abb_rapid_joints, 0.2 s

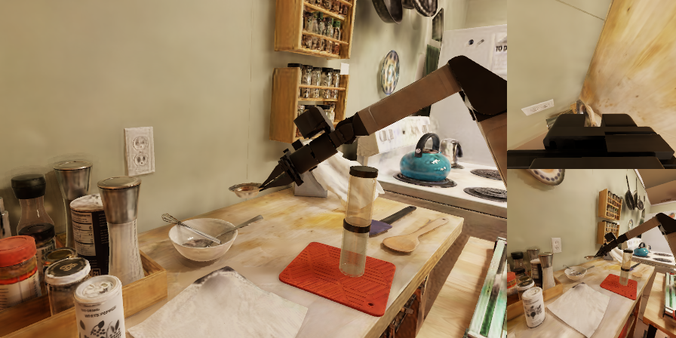R joints 15 118 86 -5 -12 82, 524 221 121, 69 40 -60, -53 -28 -80, 2. Camera 59 759 336, 66 -71 -23, -73 -68 3
MoveAbsJ [15.1,118.2,85.8,-5.2,-12.0,81.7], vmax, fine, tool0;
g_MoveTo 2.2;

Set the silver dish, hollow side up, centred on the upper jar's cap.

MoveAbsJ [13.7,108.4,85.1,-14.1,-20.3,75.6], vmax, fine, tool0;
g_MoveTo 0.0;
